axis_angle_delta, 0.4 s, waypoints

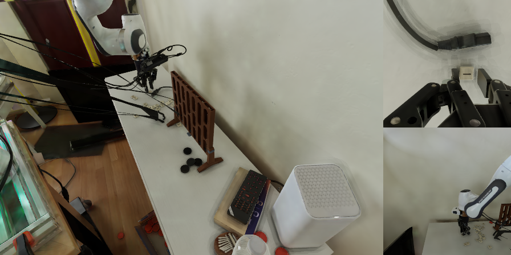R 641 198 26, 3 -1 -100, -100 -6 -3, 31. Camera 182 -580 568, 50 52 -69, 69 -72 -3

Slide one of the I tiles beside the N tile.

position: -0.1 0.5 -1.2; rotation: 0.16 0.87 0.47 2.0; gripper: 3.2
